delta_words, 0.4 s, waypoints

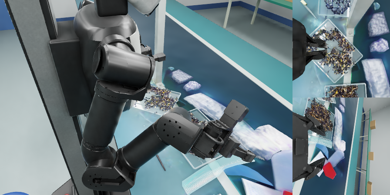R 324 587 490, 66 60 45, 57 -1 -82, 92. L 11 745 1027, 16 99 5, 36 -1 -93, 6. Camera 812, 0 61 79, 100 0 0

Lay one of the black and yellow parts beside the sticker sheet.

L right 13 up 10 near 83 cw 25 tipright 2 close 6
